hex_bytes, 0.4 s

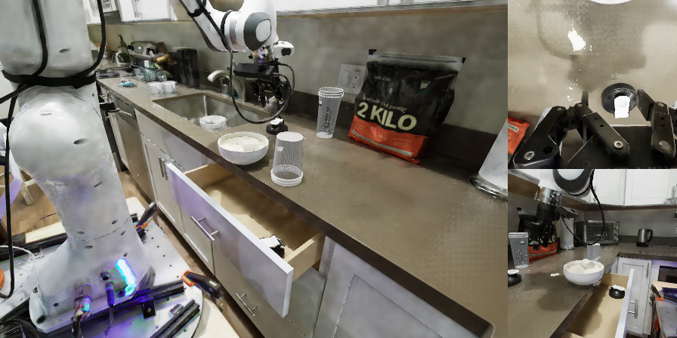R 66 238 883, 17 96 21, -81 1 59, 64. Camera 380, 0 49 87, 100 -1 0

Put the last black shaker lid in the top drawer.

6158F68EE7ED78876746F
